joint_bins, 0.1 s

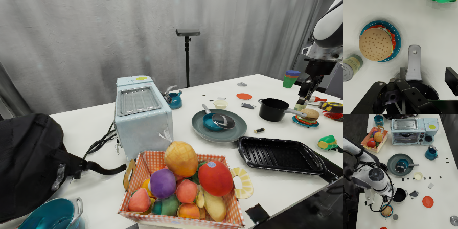R joints -1 27 -24 -125 19 149 -35, 496 -241 138, -2 0 -100, 7 100 0, 60. Camera 413 511 434, 68 -50 -53, -62 -79 -6

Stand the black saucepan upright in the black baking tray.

128 128 128 128 128 128 128 174
